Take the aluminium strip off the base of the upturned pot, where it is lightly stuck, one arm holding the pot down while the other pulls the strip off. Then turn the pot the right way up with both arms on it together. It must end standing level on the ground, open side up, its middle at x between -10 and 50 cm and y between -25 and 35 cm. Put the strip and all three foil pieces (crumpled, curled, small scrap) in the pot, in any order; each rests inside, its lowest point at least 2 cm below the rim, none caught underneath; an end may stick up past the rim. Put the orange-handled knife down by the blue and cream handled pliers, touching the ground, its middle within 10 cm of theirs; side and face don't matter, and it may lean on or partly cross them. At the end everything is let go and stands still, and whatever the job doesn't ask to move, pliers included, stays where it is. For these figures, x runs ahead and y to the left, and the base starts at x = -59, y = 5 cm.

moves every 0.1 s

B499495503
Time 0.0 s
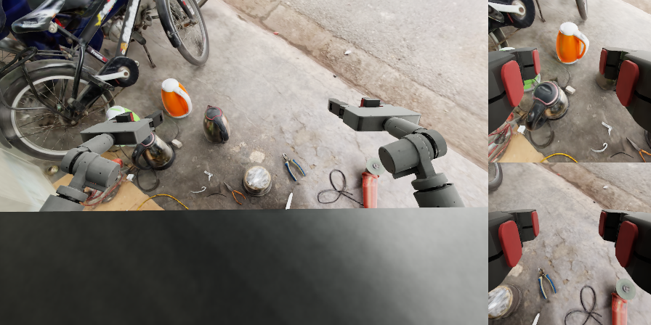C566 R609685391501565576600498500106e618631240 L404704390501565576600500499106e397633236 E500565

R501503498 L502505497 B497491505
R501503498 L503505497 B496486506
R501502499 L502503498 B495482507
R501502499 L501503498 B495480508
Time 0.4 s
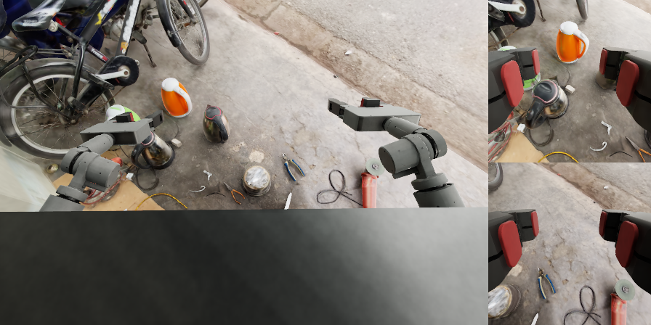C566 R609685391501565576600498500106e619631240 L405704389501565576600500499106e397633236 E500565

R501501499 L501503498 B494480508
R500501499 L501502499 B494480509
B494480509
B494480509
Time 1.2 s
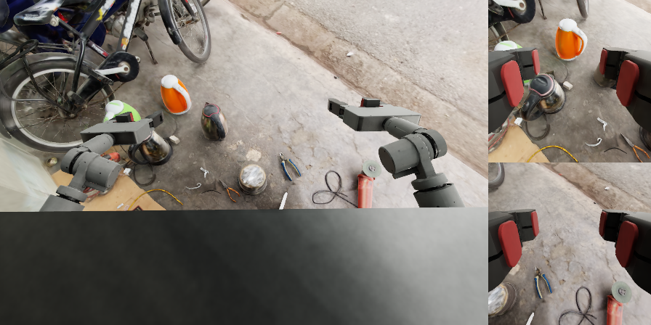C566 R602681396501565576600498501106e612627246 L397700394500565576600500499106e390629241 E500565

B494480509
B494480509
B494480509
B494480509
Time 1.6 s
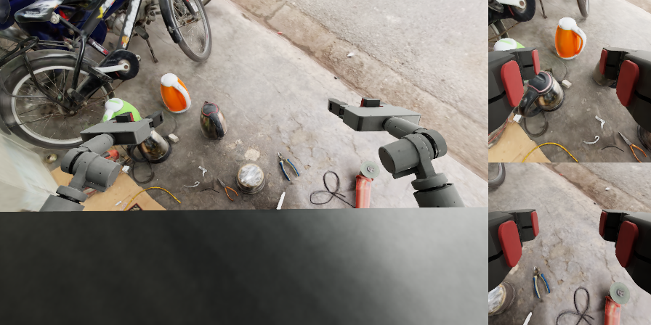C566 R601682394501565576600498501106e610629244 L396701392501565576600500499106e389630239 E500565

B494480508
B495480508
B495480508
B494480508
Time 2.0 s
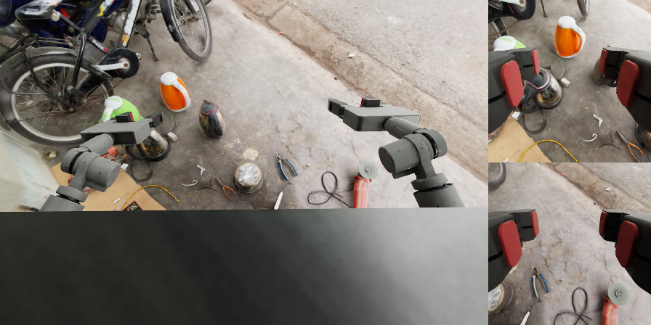C566 R601683397500565576600498501106e612630247 L397702394500565576600500500106e391631240 E500565

B494480509
B494479509
B494479509
B494479509
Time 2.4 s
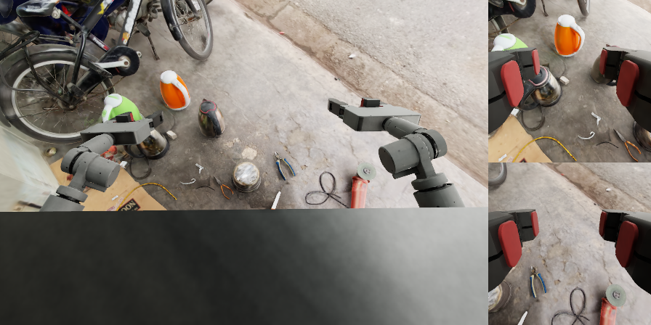C566 R605682394501565576600498501106e614628243 L400701392500565576600500499106e393630239 E500565

B494480508
B494480508
B494480509
B494480509
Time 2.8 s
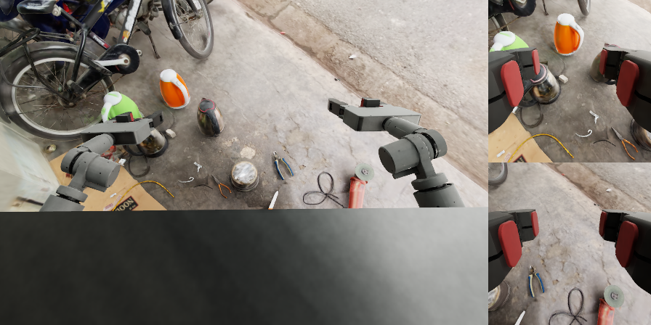C566 R602681397501565576600498500106e611627247 L397700396501565576600500499106e389629243 E500565

B494480509
B494480509
B494480508
B494480508
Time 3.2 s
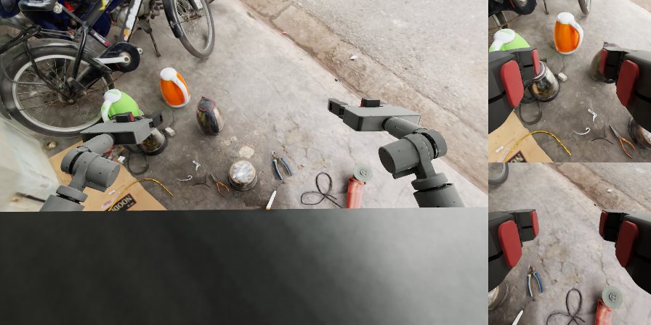C566 R603681397501565576600498501106e612628247 L398700395500565576600500499106e391629242 E500565

B494480508
B494480509
B494480509
B494480509
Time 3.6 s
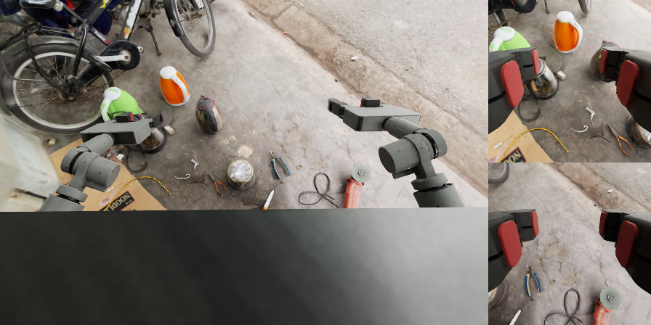C566 R603684397501565576600498500106e612630247 L398703396501565576600500499106e391632243 E500565

B494480509
B494480508
B494479508
B494479508
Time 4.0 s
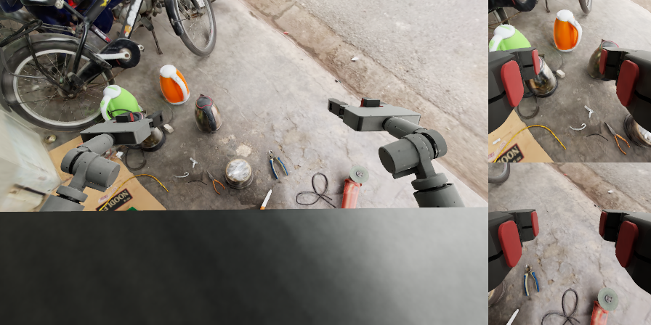C566 R604680388501565576600498501106e613626238 L399699386501565576600500499106e392628233 E500565

B494479509
B494480509
B494480509
B494480509
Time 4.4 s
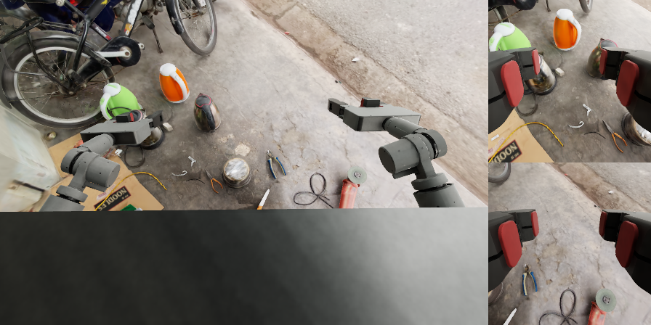C566 R603680395500565576600498502106e614626245 L398699391500565576600500500106e393628238 E500565

B494480509
B494480508
B494480508
B494480508
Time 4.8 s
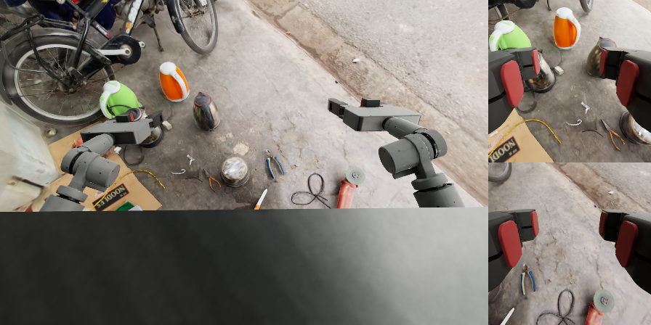C566 R604683393502565576600498500106e612630243 L399702393501565576600500498106e391631240 E500565

B494480508
B494480509
B494480509
B494480509
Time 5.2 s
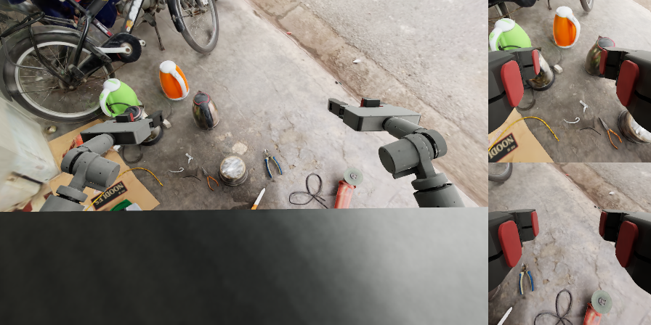C566 R599680398501565576600498501106e609626247 L394699395500565576600500500106e388628242 E500565

B494480509
B494480509
B494480509
B494480508
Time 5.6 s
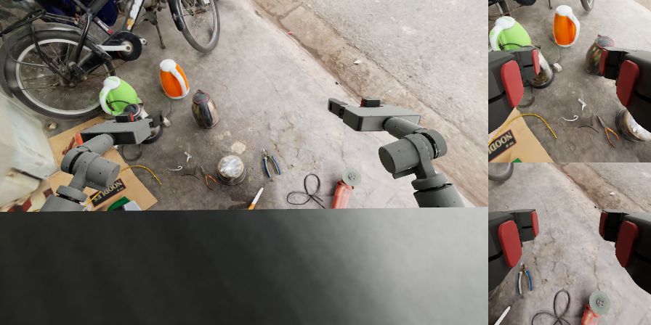C565 R601683397501565576600498501106e611629247 L396701395500565576600500499106e389631242 E500565

B494480508
B494480508
B494480509
B494480509
